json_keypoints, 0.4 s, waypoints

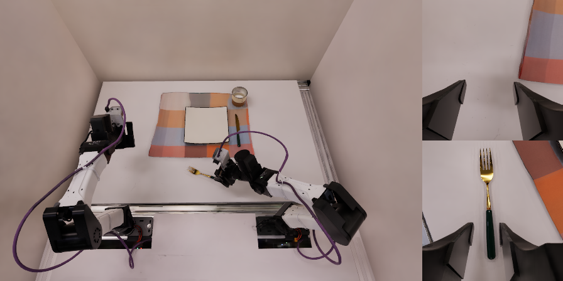R 193 -53 70, 33 78 -53, 92 -40 -1, 33. L 317 332 150, 73 4 -68, 5 -100 0, 60. Camera -170 -28 966, 51 0 -86, -1 -100 -1
{"right": {"points": [153.3, -145.8, 134.3, 169.3, -42.2, 70.3, 217.7, -63.3, 69.9]}, "left": {"points": [230.0, 327.3, 232.4, 319.4, 291.5, 150.4, 315.3, 371.8, 150.2]}}

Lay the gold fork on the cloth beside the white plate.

{"right": {"points": [165.2, -140.5, 83.5, 174.2, -35.8, 19.6, 224.6, -54.1, 19.3]}, "left": {"points": [229.9, 327.3, 232.4, 319.4, 291.5, 150.3, 315.2, 371.8, 150.2]}}
